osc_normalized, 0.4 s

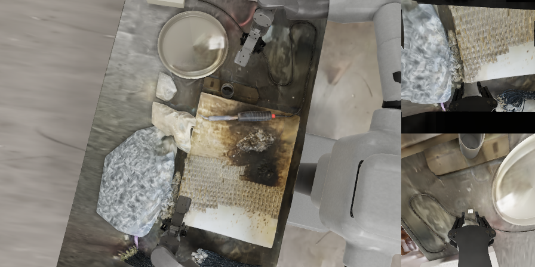R 360 -397 6, 4 17 -99, 98 -20 0, 31. L 460 268 30, -1 -17 -98, -100 7 0, 39. Camera 432 45 1312, 2 -8 -100, -97 -25 0

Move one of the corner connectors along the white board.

[0.000, 0.000, 0.000, 0.000, 0.000, 0.000, 0.17, 0.005, -0.009, -0.051, 0.000, 0.000, 0.000, -0.08]
